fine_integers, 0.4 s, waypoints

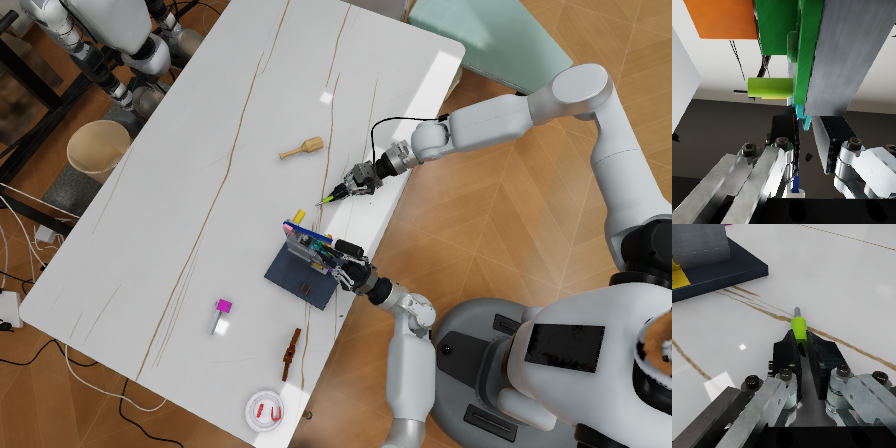R 642 -185 11, 61 69 -38, 76 -65 5, 12. L 581 -2 178, 86 -8 50, 9 100 1, 17. Camera 450 205 1100, 13 -28 -95, -91 -41 0
64154,-18490,1097,-20803,-10009,-14191,1223,58105,-250,17787,540,10485,-717,1653

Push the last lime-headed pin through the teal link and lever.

60407,-14885,13525,-18025,-13410,-15707,0,58105,-252,17787,551,10484,-724,0
